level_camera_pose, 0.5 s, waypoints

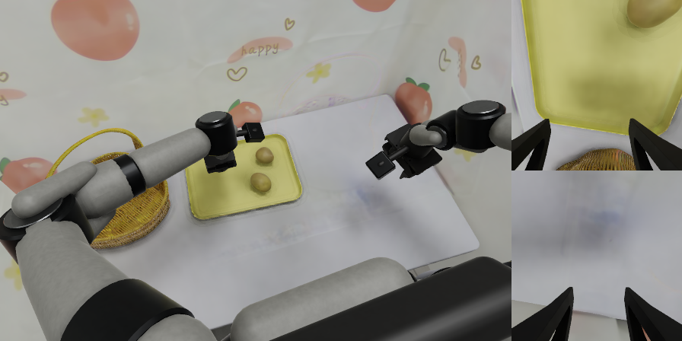R 324 664 361, 0 100 1, -49 -1 87, 43. L -92 703 410, -4 99 14, 29 15 -95, 64. Camera 822, 0 88 47, 100 0 0
R581666340500600501451499587043 L477676352496599514529515405064

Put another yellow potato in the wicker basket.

R580666340500600501450499587045 L508678366495600507523508403066
